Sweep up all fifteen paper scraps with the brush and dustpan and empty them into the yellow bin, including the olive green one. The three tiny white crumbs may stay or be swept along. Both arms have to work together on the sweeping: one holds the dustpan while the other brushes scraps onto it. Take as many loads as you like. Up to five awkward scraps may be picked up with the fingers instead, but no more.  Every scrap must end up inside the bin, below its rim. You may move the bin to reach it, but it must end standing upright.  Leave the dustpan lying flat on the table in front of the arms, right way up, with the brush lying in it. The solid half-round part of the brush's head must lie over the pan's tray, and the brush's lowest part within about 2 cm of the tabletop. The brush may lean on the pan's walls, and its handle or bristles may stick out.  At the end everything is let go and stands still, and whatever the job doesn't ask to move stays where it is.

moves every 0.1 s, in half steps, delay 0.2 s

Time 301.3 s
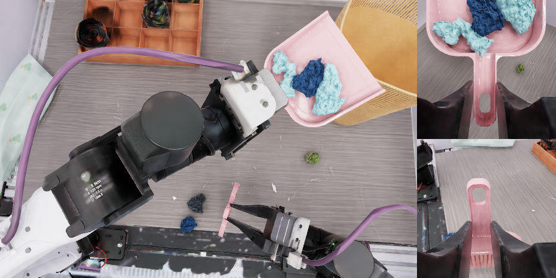C580 R507634242406505533533499595022 L522600285581529551553501415025

L557422568522474466490
L555422572522476466490
L570414583525476462490
L555420568521480464490
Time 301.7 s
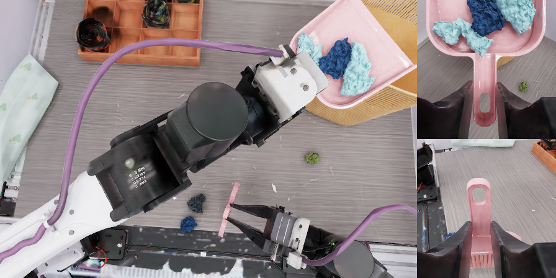C580 R507634242406505533533499595022 L532598291580524555556502417025

L557428568522480466490
L557428568524482466490
L570416577527482464490
L553422564526484466490
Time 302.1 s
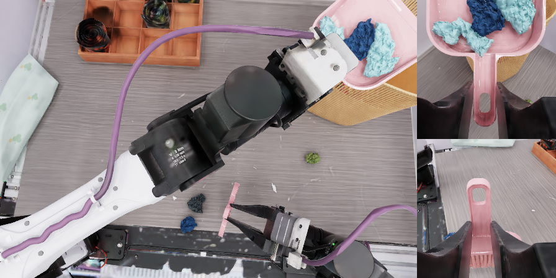C580 R507634242406505533533499595022 L542599298580518557558502418025

L551434565528484474490
L549438563532484478490
L545426561534484475490
L542436559537484481490
